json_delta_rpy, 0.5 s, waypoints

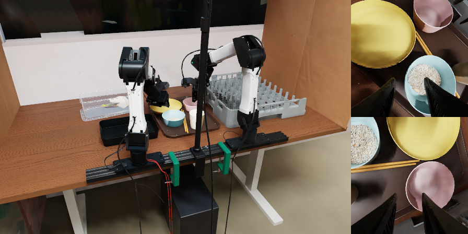R 345 -125 104, 28 24 -93, 92 -36 18, 36. L 329 47 95, 29 -54 -79, -71 -67 20, 42. Camera -823 367 688, 83 -27 -49, -31 -95 0

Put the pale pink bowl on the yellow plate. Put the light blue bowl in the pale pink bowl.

{"right": {"position": {"x": 3.2, "y": 3.2, "z": -32.0}, "rotation": {"roll": 0.3, "pitch": -0.1, "yaw": 0.2}, "grip": 0.39}, "left": {"position": {"x": 0.0, "y": 0.0, "z": -30.0}, "rotation": {"roll": 0.2, "pitch": 0.2, "yaw": -0.2}, "grip": 0.41}}
